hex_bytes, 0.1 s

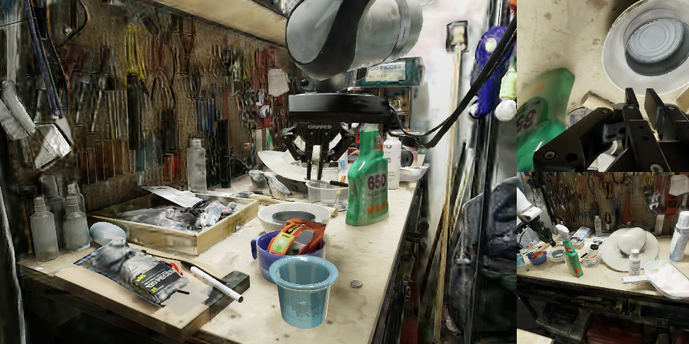R 102 125 630, -2 93 35, -100 -5 6, 16. Camera 257, -1 19 98, 100 3 0

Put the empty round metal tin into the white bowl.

done
